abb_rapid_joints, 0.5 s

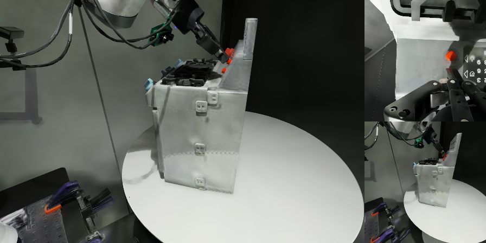R joints -35 -3 34 -123 -53 140 89, 636 -94 430, 43 -53 -73, 78 63 0, 1. Camera 219 -443 524, 53 70 -48, 78 -62 -3
MoveAbsJ [-34.8,-2.7,33.6,-123.2,-53.1,140.4,88.7], vmax, fine, tool0;
g_MoveTo 1.4;

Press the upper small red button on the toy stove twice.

MoveAbsJ [-34.8,-1.5,33.6,-122.7,-53.1,140.3,88.7], vmax, fine, tool0;
g_MoveTo 1.2;
